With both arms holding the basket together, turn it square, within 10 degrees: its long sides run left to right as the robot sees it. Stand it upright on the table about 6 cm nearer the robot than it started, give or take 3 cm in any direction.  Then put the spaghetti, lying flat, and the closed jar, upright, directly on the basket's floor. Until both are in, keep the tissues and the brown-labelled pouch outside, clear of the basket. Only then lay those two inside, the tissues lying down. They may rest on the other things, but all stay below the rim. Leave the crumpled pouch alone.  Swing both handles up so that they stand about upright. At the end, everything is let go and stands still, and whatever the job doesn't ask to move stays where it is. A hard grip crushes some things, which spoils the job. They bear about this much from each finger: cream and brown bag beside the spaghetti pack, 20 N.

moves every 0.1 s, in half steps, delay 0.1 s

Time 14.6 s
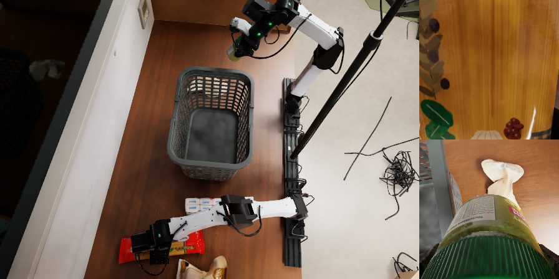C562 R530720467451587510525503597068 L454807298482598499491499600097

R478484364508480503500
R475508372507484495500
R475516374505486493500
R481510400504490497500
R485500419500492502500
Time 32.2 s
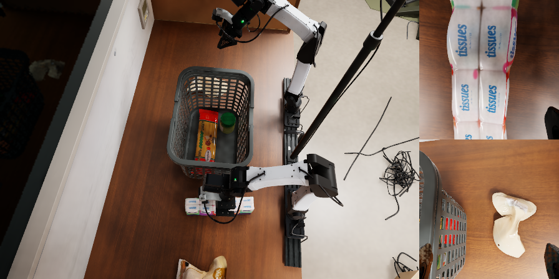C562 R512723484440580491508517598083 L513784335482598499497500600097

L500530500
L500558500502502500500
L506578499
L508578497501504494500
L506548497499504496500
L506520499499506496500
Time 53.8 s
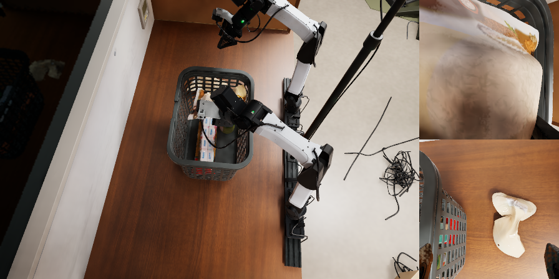C562 R512723484440580491508517598083 L508727406469571563509437577061

L488530504495496495500
L490528503495498495500
L494524503495498495500
L498516500
L502510500
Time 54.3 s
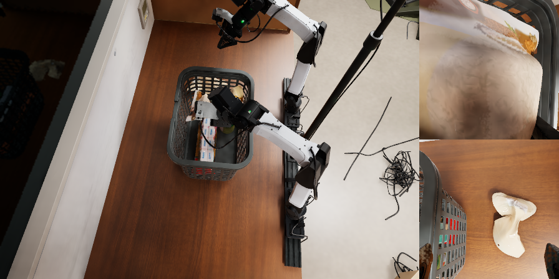C562 R512723484440580491508517598083 L506729407468573561507438578061

L502506500
L504506499
hold
hold
hold
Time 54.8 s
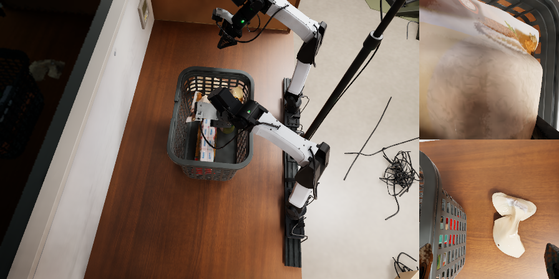C562 R512723484440580491508517598083 L507731407469574560506438579061

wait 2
L496528501
L492560501
L492594497
L491600493
L493598491
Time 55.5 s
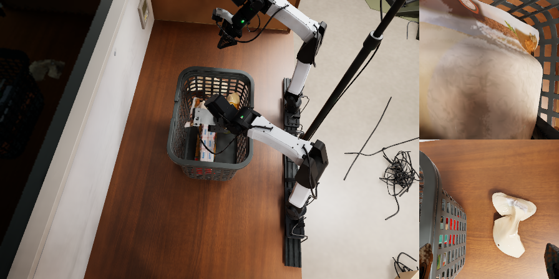C562 R512723484440580491508517598083 L505745408470574560505439579061

L491596491
L492576489
L490562487
L490546489
L490542489
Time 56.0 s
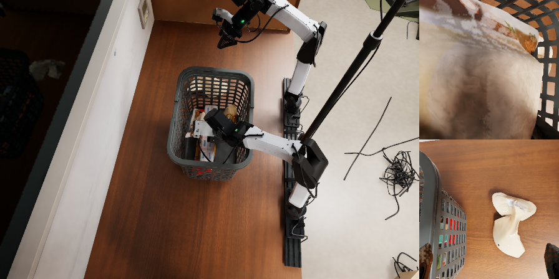C562 R512723484440580491508517598083 L504764409469573561506438578061

L490530489
L490520489
L491508491
L489504491
L491504491
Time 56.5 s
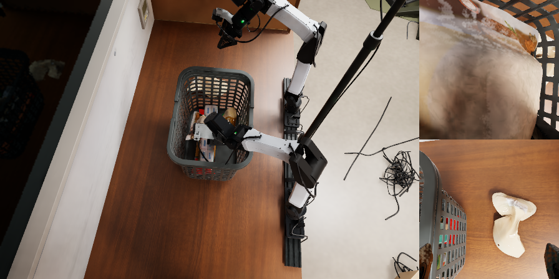C562 R512723484440580491508517598083 L504768408469574560506438578061

L491504491
L493504495
L496504499
hold
hold
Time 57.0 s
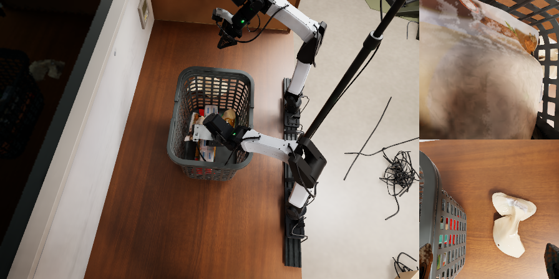C562 R512723484440580491508517598083 L503768407469574560506439579061

hold
hold
R505500491 L502494502502502500524
R508500485 L502488502502502500524
R515502476 L502488502502500500512
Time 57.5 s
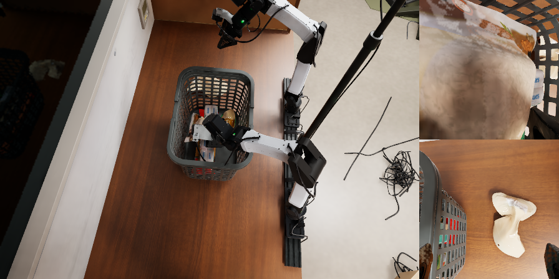C562 R513723484440580491508517598083 L503768407469574560507439579078

R518500469 L500490500
R521500461 L495474495502500502500
R521500461 L491456491503500506500
R524502456 L501440474
R526504456 L511426462503500506500
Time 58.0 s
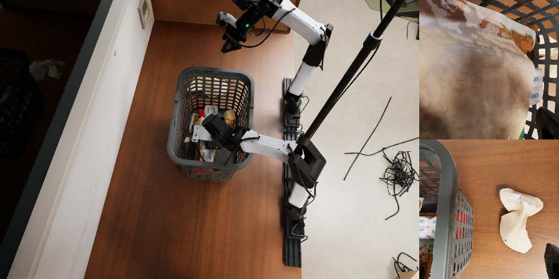C562 R516722477440579491506516598083 L503768406470574560506439579084

R530504454498506498500 L511382450502498514500
R532504453498506498500 L507348445501498522500
R513512458498506498500 L496320438494498531476
R491520463498506498500 L488312427488496534476
R474532471497508496476 L485316419481494537489
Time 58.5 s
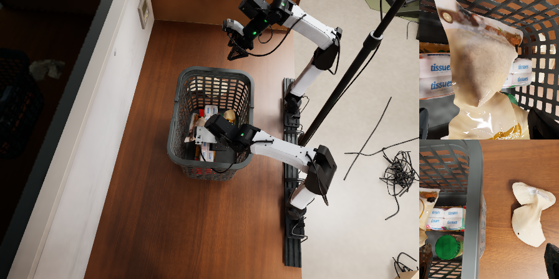C562 R521721467438578490505516599083 L506750394468577555505443582066

R469536478497508494476 L482324414477492539500
R468534484499508494489 L484340395469490540500
R466534486499508492500 L482356379463490541500
R468536488499506490500 L480436367456488534500
R470536490499506492500 L478508366451490529500
